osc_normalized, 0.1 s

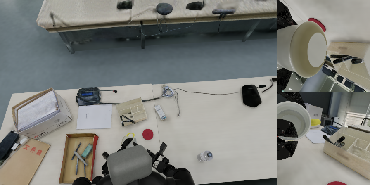R 287 -12 113, 66 69 -29, -4 -35 -94, 7. L 291 -12 147, 70 -65 -31, 52 16 84, 86. Camera 58 -49 1323, 48 -2 -88, -8 -100 -2

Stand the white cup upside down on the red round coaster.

[-0.005, -0.006, 0.000, 0.000, 0.000, 0.000, 0.01, 0.000, 0.000, 0.000, 0.000, 0.000, 0.000, 0.04]
